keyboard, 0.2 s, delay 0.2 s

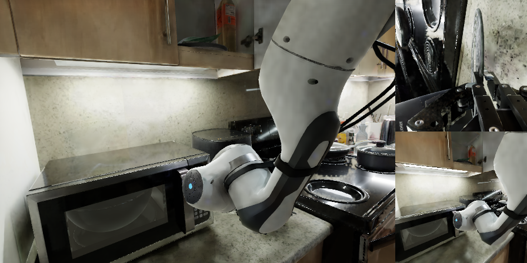R 185 340 590, 60 49 63, -33 87 -36, 14. Camera 455, -1 15 99, 100 5 0

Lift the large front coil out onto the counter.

> r1 z21
